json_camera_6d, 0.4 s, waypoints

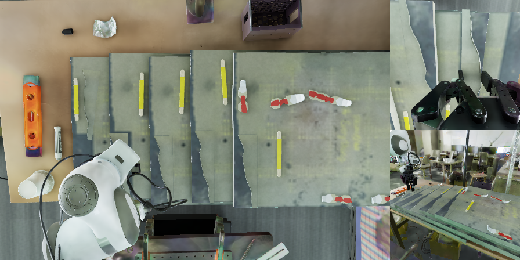R -201 92 932, -1 -5 100, -100 2 0, 38. Camera 1046, 1 6 -100
{"arm": {"position": [-0.201, 0.092, 0.932], "rotation": [0.019, 0.998, 0.052, -1.000, 0.020, -0.004], "gripper": 0.038}}

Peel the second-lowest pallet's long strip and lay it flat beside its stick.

{"arm": {"position": [-0.199, 0.078, 0.929], "rotation": [0.012, 0.998, 0.055, -1.000, 0.013, -0.012], "gripper": 0.000}}
